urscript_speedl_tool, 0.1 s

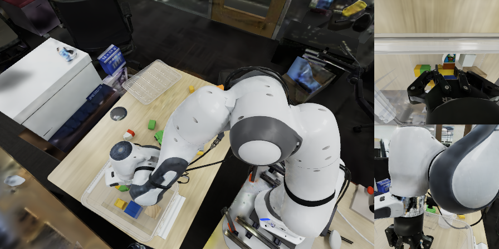R -214 898 196, -5 99 -12, 88 -1 -47, 48. Camera 939, 0 86 51, 100 0 0

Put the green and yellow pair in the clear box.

speedl(in_tool([0.005, 0.010, -0.006, -0.01, -0.02, 0.00]), a=5)
rq_move(73)
